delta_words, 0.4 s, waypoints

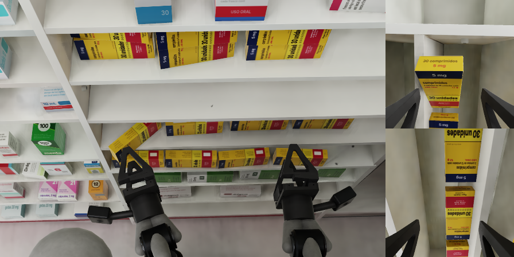R 196 901 329, -2 10 99, 0 99 -10, 67. L -126 912 328, -35 7 93, -3 -100 6, 68. Camera 810, 0 92 40, 100 0 0

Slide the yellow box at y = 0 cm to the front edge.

R down 4 near 2 tipaway 0 open 1 L left 6 up 16 away 6 tipnear 2 cw 7 open 1
